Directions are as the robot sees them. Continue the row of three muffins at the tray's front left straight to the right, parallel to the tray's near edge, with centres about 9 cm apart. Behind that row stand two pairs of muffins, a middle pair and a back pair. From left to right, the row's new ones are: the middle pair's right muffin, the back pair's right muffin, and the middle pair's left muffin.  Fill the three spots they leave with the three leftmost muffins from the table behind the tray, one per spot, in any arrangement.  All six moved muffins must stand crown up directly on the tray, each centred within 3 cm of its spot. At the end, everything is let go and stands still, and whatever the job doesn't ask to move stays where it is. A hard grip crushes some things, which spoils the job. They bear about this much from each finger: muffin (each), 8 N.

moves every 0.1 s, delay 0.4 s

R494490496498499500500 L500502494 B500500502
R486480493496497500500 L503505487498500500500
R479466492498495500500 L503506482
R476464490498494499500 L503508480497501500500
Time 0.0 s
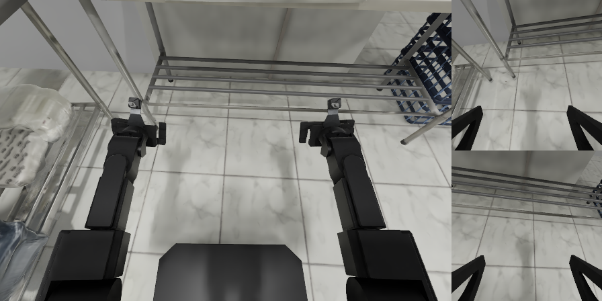C560 R579628346511554584599486496099e582605228 L440628346491554584599516500099e434604229

R477466489497494499500 L502507482
R477467489497494499500 L501505482498500500500
R477465490497494500500 L500505480
R476464491497494500500 L499506479498500500500
R476460493498494500500 L498507477497500500500
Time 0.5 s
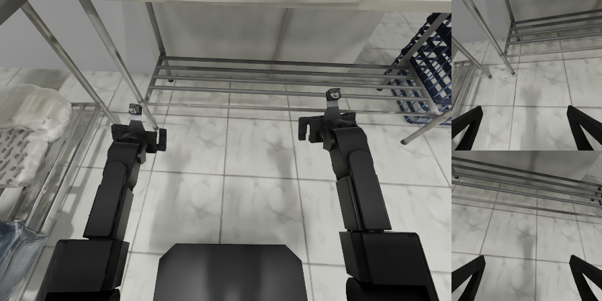C560 R573619342507561579599485502099e582605229 L441630341491556582599516499099e434605224

R475460492498494501500 L498506477
R475462492498494501500 L498506477498500501500
R474463491498494501500 L498507476497499501500
R472462491498493501500 L497506476497499501500
R472463491498493501500 L497506476497500500500
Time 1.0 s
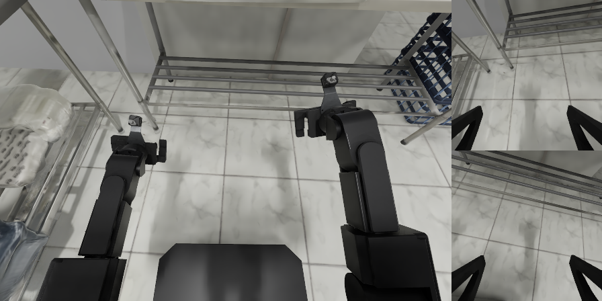C560 R564606336502570572598485512099e582604232 L441633332492559581599516498099e433605217

R473462492498494501500 L497507474497500500500
R472463491497494501500 L497507474497499501500
R484465490498491493500e622380594 L497507474497499501500
R488468486495492492500e586368592 L498507474497500501500
R480469480493491494500e544376581 L498507474
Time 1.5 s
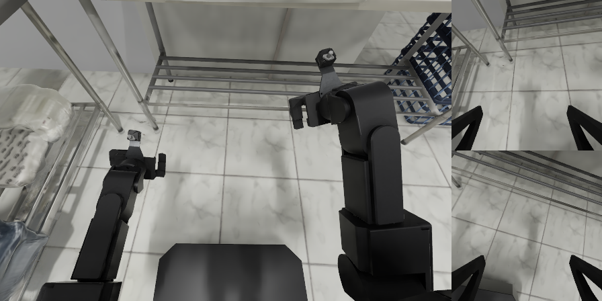C560 R554591331495576565597489521099e584599243 L442637322492562578599516497099e433604207

R479469479493491495500e518391567 L498507474497500501500
R483466483495492494500 L497508474496499501500
R482467485496492496500 L497506475
R477474484494492499500 L497506475498499501500
R475472485496492499500e482448524 L497507475496500501500
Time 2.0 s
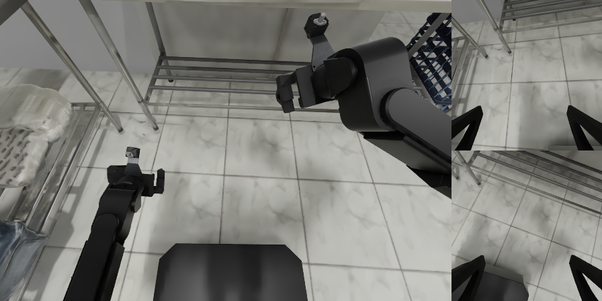C560 R543576328488581557595493530099e615560275 L442641310493566575599515496099e433602198

R475468486496492499500e480448521 L498506477497500501500
R477469487496492498500 L498504478498500501500
R477470487496493499500 L497506477497499501500
R476471486495494500500 L497506478
R477468489496494500500 L497504481498500501500
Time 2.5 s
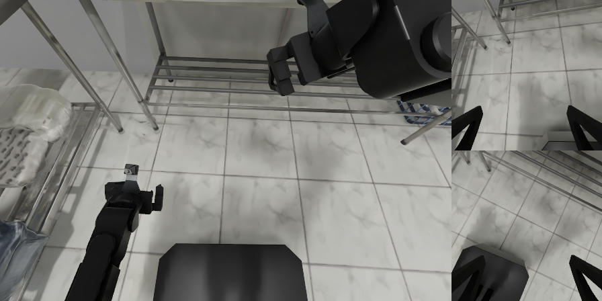C560 R535561322486587547592493540099e612527291 L441645299492569572599515496099e433599189

R479471489496494499500 L498504481
R482475492497496500500 L498503484498500500500
R485478495498497500500 L498503487
R488484496498497500500 L498501490
R490487497498498500500 L498501491
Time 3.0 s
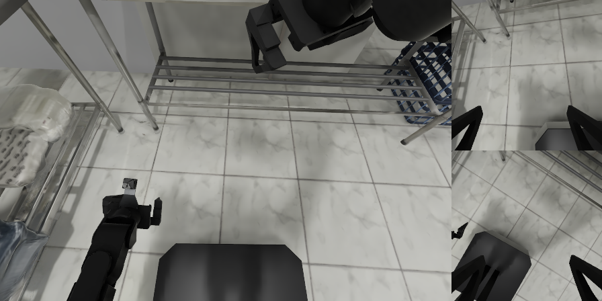C560 R525547315483591537587497550099e605508297 L441647290492572569599515495099e433596182

R491490497e493479499 L498502491498499501500
R492490498499499500500e493477498 L498502491
R495490499 L499501492
R495495498498499499500 L499501491
R493497497498498499500 L499501492
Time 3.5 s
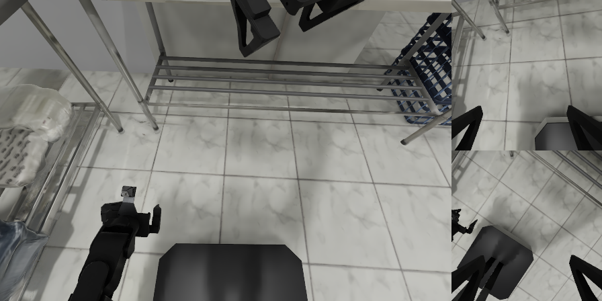C560 R520539313481593532584499554099e601499298 L441649286492572569599515495099e433594179

R493495497e494481497 L499501492
R494494497499499499500e495477495 L499500493
R499494502 L499500494
R499501502 L499499497
R499505499 L499499498
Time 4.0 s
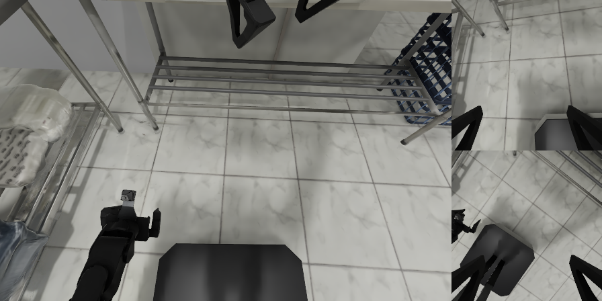C560 R517535311480594529583501556099e599493297 L441650283492573567599515495099e433593177

R499504499 L499499498
R499504499 L499500498
R499503499 L499500498
R499502499
hold
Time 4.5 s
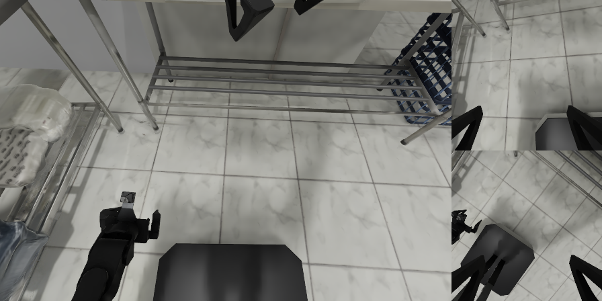C560 R516533311480593530583500556099e598487295 L440650282491573567599516495099e433593176

hold
B505501501
B509503501
B514504500
B518505500
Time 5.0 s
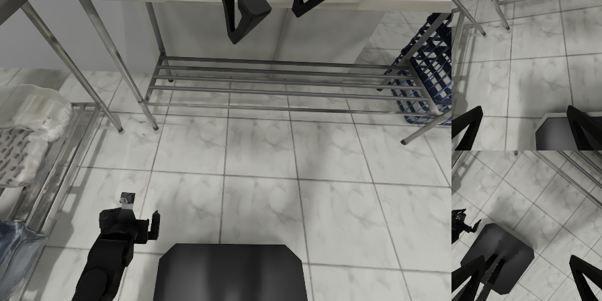C560 R516533311481594529583499556099e597487296 L440650282491573567599516495099e432593176

B520506500
B520506500
B521506500
B520506500
B520506500
B520506500
B520506500
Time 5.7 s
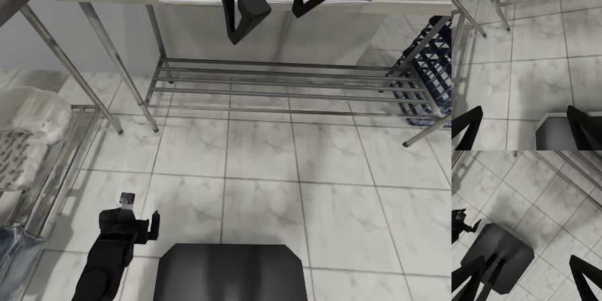C560 R510537318481594529583499556099e592492303 L434654289491574567599516496099e427597183

B521506500
B521506500
B521506500
B521506500
B520506500
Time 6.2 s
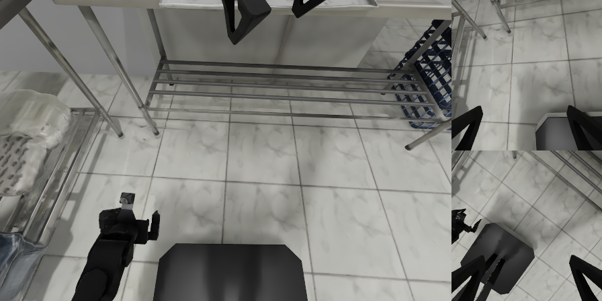C560 R511537315481594529583499556099e593491299 L436653286491574567599516495099e428596180

B520506500
B520506500
B520506500
B520506500
B520506500
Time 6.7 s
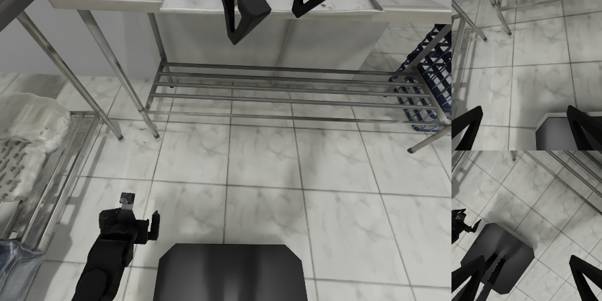C560 R511534315480594529582499557099e593488301 L436650286491574567599516496099e429593180

B520506500
B520506500
B521506500
B521506500
B521506500
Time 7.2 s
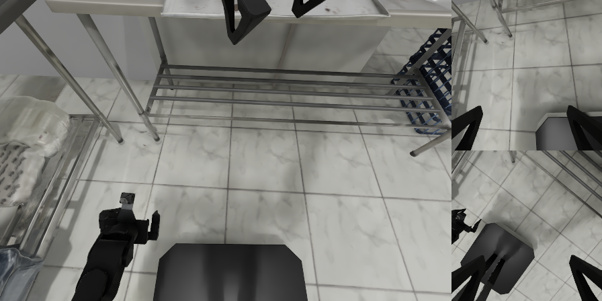C561 R514531313481594529583499556099e596486297 L439648284491574567599516495099e430590178

B521506500
B520506500
B520506500
B520506500
B520506500
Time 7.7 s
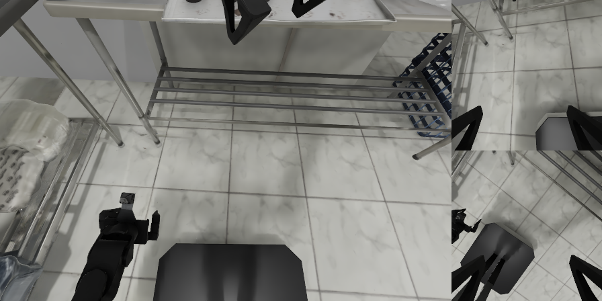C560 R513534314480594529582499557099e595488300 L438650284490574567599516497099e432593178

B520506500
B520506500
B520506500
B520506500
B520506500
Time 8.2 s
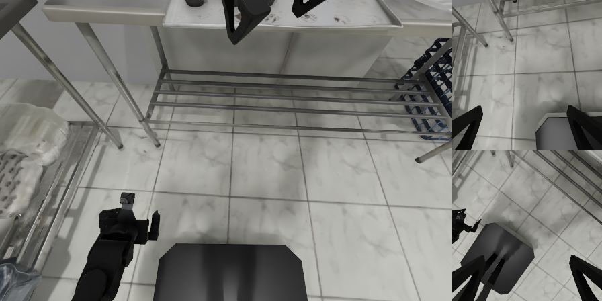C560 R512534316481594529583499556099e594488300 L436650287491574567599516495099e428593181

B520506500
B521506500
B521506500
B521506500
B521506500
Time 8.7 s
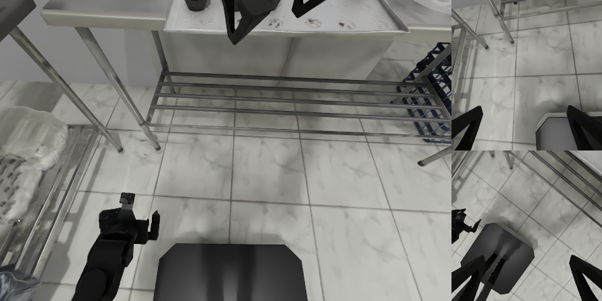C561 R511537312481594529583499556099e593491297 L436653283491574567599516496099e429596177

B520506500
B520506500
B520506500
B520506500
B520506500
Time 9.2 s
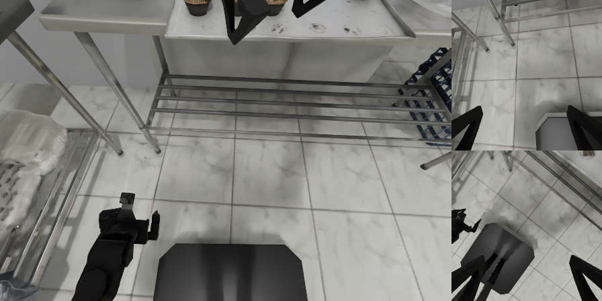C560 R512534316480594529582499557099e593488301 L436650286490573567599516497099e430593179

B520506500
B520506500
B520506500
B521506500
B521506500
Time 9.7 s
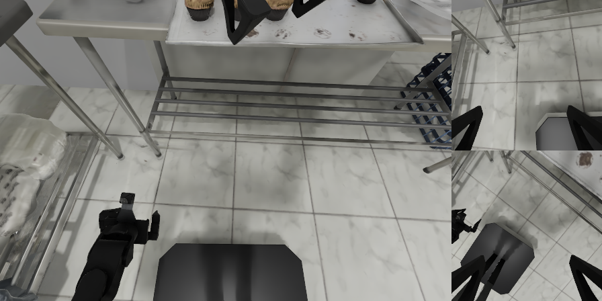C560 R513535314481594529582499557099e594489299 L437652285491573567599516496099e430594178

B521506500
B520506500
B520506500
B520506500
B520506500
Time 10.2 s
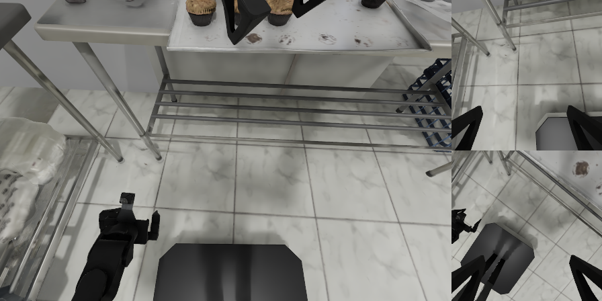C560 R509535314481594529583499556099e591489298 L433652285491573567599516495099e425594178

B520506500
B520506500
B520506500
B520506500
B521506500
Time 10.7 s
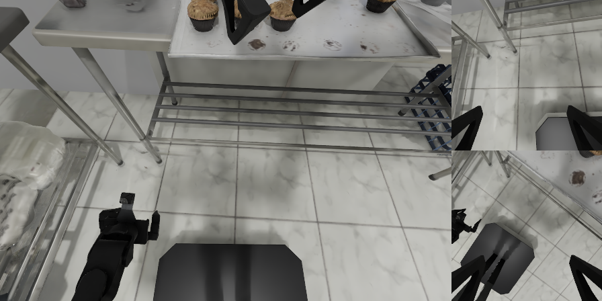C559 R517533319480594529582499557099e599487304 L442650289491573567599516496099e435592183

B521506500
B521506500
B521506500
B520506500
B520506500
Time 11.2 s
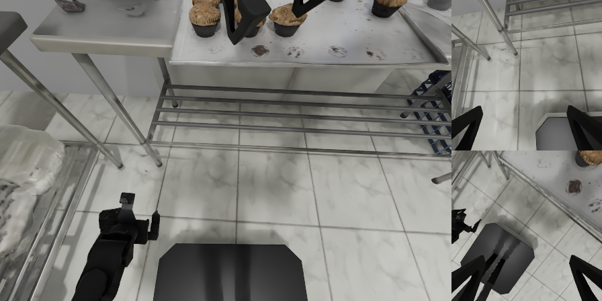C561 R511537314481594530584499555099e593491297 L435653286492573567598516494099e425596180

B520506500
B520506500
B520506500
B520506500
B520506500
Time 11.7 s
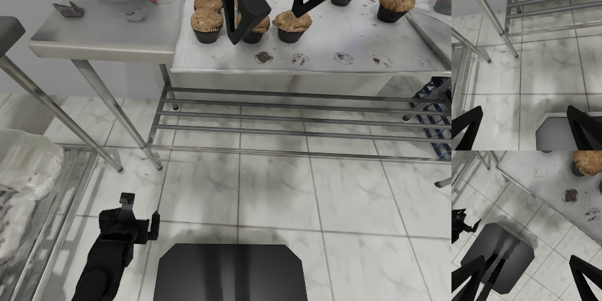C560 R514536315480594529582499557099e596490300 L438652285490573567599516496099e432595179

B520506500
B521506500
B521506500
B521506500
B521506500
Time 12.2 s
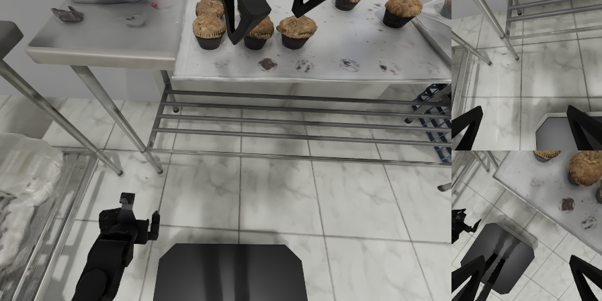C560 R514534315481594529582499557099e596488300 L438650285491573567599516496099e431593179

B520506500
B520506500
B520506500
B520506500
B520506500
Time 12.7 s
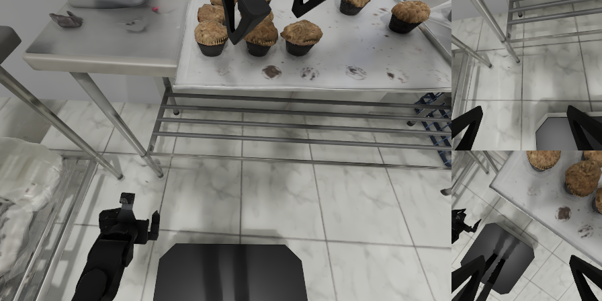C560 R512535315480594529582499557099e594489300 L437651286491573567599516496099e430594179

B520506500
B520507501
B520507500
B521506500
B521506500
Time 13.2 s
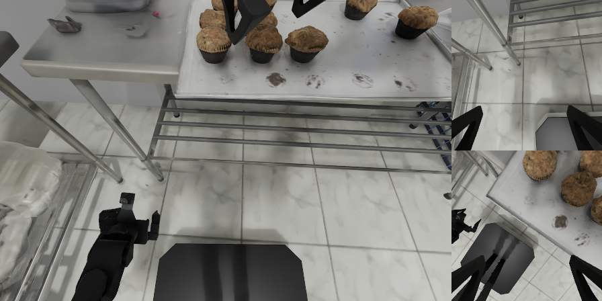C560 R511534314481594529582499557099e592488299 L435650285491573567599516496099e428593179

B521506500
B520506500
B520506500
B520506500
B520506500
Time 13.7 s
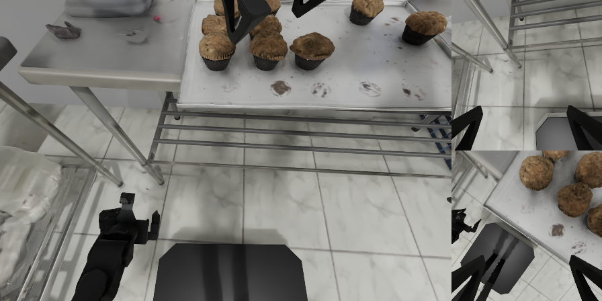C559 R513534317481594529583499556099e594488302 L437650288491573567599516495099e429593182

B520506500
B520506500
B520506500
B521506500
B521506500
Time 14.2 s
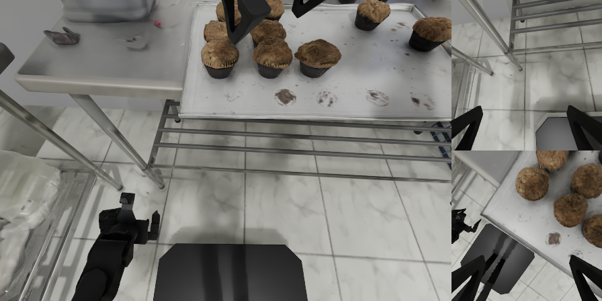C560 R513537314481594529583499556099e595491299 L437653285491573567599516495099e430596179

B521506500
B521506500
B520506500
B520506500
B520506500
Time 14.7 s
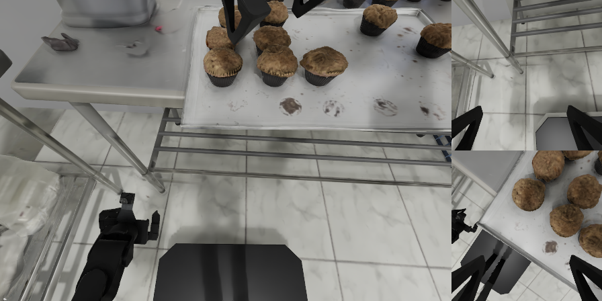C560 R512534314481594529583499556099e594488299 L437650285491573567599516496099e429593179

B520506500
B520506500
B520506500
B520506500
B520506500
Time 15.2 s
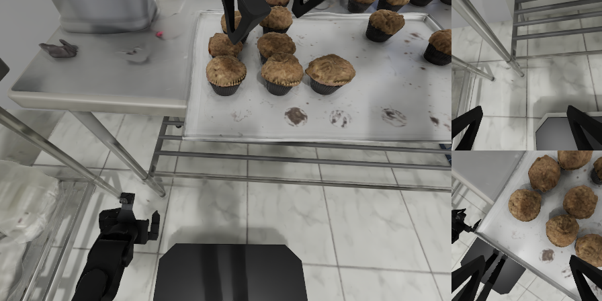C560 R511534315481594529583499556099e593489300 L436651286491573567599516495099e428593180

B521506500
B521506500
B521506500
B521506500
B520506500
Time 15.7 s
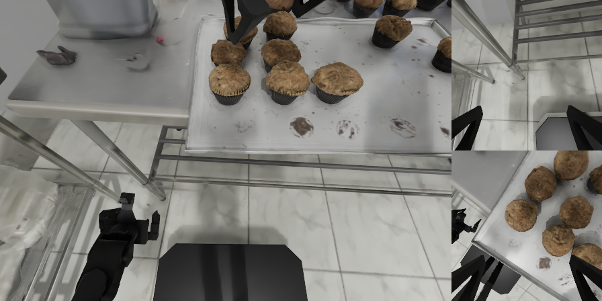C560 R511535315481594529583499556099e593489300 L436651286491573567599516496099e428594180

B520506500
B520506500
B520506500
B520506500
B520506500
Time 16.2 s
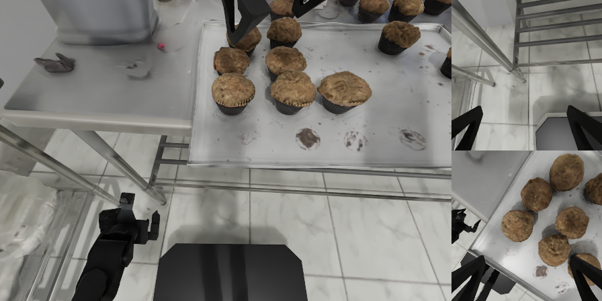C560 R512535314480594529582499557099e594489299 L437651285491573567599516496099e430594178

B516505500
B511504500
B506502500
hold
hold
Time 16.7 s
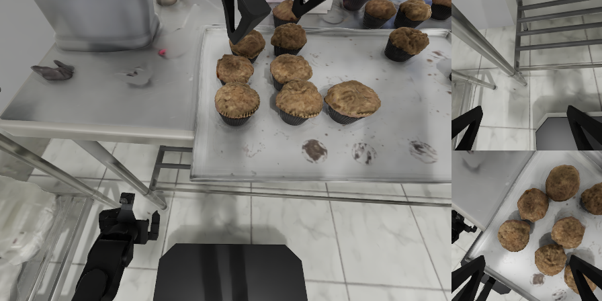C560 R512536318481594529583499556099e594490302 L437653289491573567599516495099e429595182

hold
R508506506499503500500
R515512512498506500500
R524519518497510499500
R530520523496513499500e519500490
R528518523497512499500e516496490
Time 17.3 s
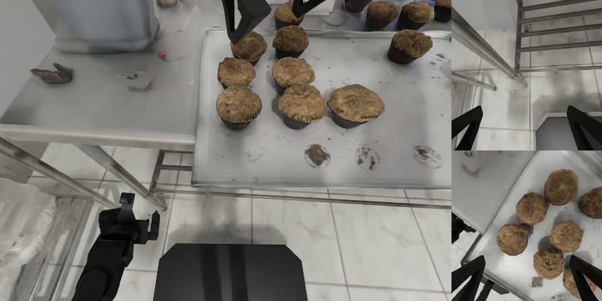C560 R513536314481594529582499557099e595490299 L437652284491573567599516496099e431595178

R520508515499508498500
R515504513500507499500
R514506512500506499500
R516507514499507500500
R516507513499507500500e508497494
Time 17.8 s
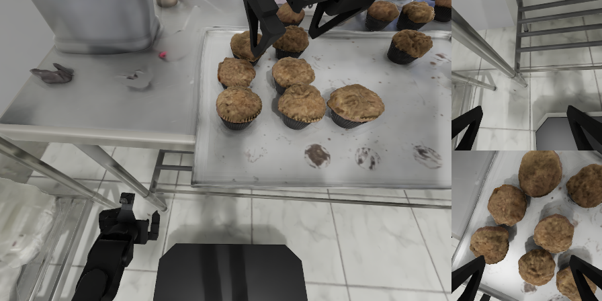C560 R522546319486596525589501546099e600492297 L437652284491573567599516496099e431595178

R511505509500505500500e504495495
R510502506500503499500
R508498508501503500500
R510500509500504500500
R510501508500504500500
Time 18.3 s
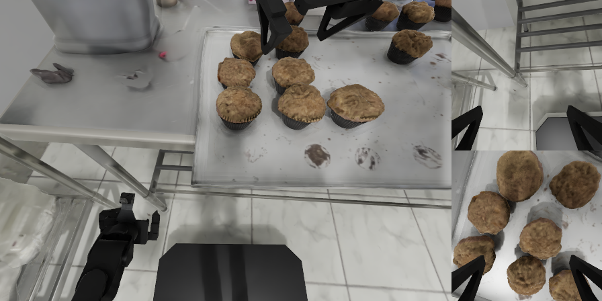C560 R527550324488596525593501538099e603493295 L437652284491573567599516496099e431595178

R510502508500504500500
R510503507500504500500
R508503506500503500500
R506502504
R505501503
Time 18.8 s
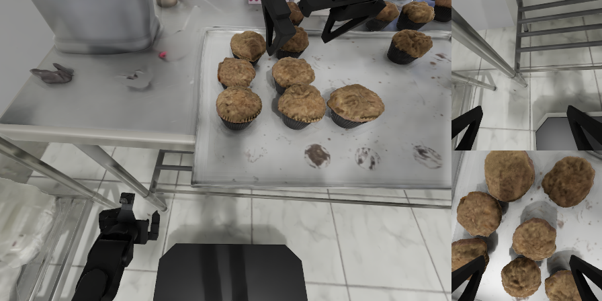C560 R530551326490596524594501535099e604493295 L437652284491573567599516496099e431595178

R504500503
R504500503
R503500503
R502500502
hold
hold
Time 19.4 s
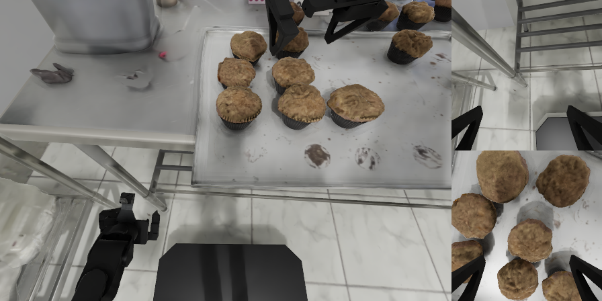C560 R531551327490597524594501533099e605493294 L437652284491573567599516496099e431595178

hold
R501511502
R501521503500500499500
R502529500
R500524499
R499518499
R498514499
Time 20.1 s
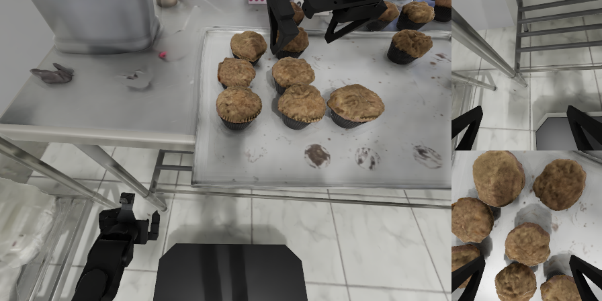C560 R532552328490596526595501532099e605494294 L437652284491573567599516496099e431595178

R498512499
R498510499
R498508499
R498507499500499500495
R498506499500499500495
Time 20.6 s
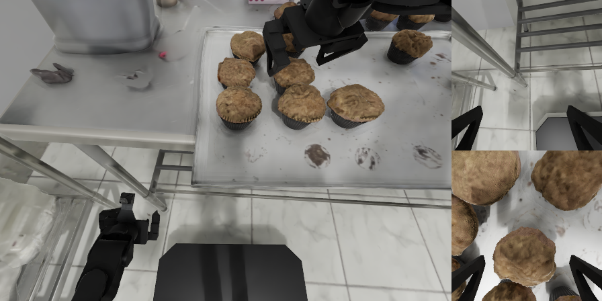C560 R533564329491597525595501532099e605501297 L437652284491573567599516496099e431595178

R498507499500500500495
R498506499500500500495
R498503499500499499495
R498500499500499499495
R497499500500499500495
